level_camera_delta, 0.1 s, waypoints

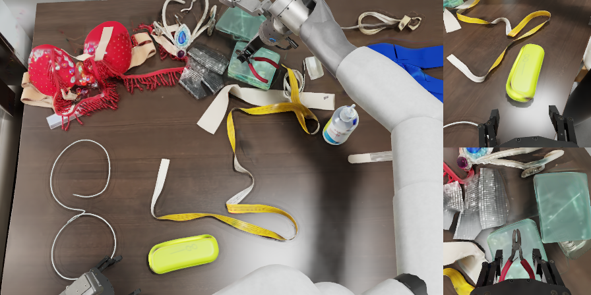R 63 1047 602, -29 93 22, 60 0 80, 43. L -198 1040 65, 71 53 47, 55 0 -84, 72. Camera 1125, 0 95 32, 100 0 0

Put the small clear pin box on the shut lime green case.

R504476498501500501511 L500499501500499500501
